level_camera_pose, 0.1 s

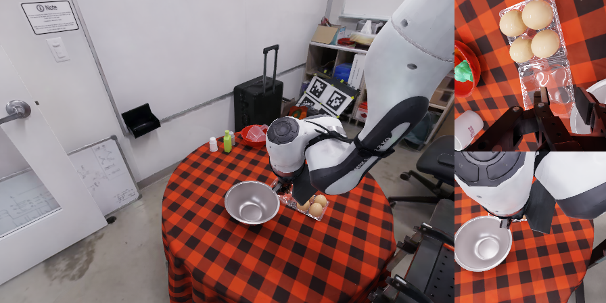R 191 581 544, 25 90 36, -76 41 -50, 35. Camera 733, -3 61 79, 100 4 0
R548645386525590536424541450035

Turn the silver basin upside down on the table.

R532646371516580558457558431034
